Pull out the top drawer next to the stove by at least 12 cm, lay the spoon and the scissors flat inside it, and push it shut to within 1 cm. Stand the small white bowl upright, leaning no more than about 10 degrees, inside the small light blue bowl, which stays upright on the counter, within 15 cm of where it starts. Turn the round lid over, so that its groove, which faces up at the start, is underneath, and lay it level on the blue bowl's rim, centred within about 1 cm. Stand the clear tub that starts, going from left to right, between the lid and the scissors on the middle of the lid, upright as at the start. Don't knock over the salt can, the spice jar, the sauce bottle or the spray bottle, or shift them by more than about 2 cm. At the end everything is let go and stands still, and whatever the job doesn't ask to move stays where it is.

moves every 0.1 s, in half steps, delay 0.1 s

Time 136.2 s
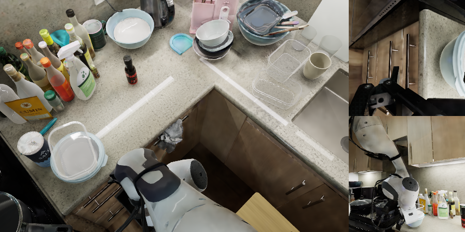C562 R457721296432573504442443558088e535587227

hold
hold
hold
hold
hold
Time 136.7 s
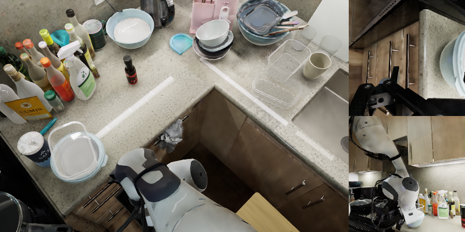C562 R457721296432573504442443558088e535587227

done
